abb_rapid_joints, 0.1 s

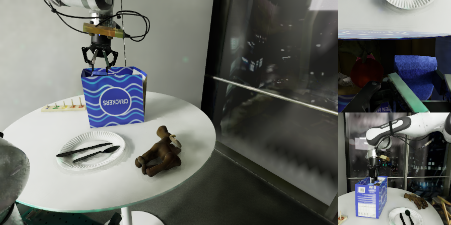R joints 6 11 14 -96 3 100 -23, 547 210 233, -16 6 -99, -65 74 15, 50. Camera -57 -361 435, 83 34 -44, 40 -92 4
MoveAbsJ [6.2,11.3,13.7,-95.9,2.9,99.8,-22.7], vmax, fine, tool0;
g_MoveTo 50.3;

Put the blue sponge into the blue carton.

MoveAbsJ [7.4,17.7,13.8,-99.0,-1.5,106.3,-20.6], vmax, fine, tool0;
g_MoveTo 11.3;
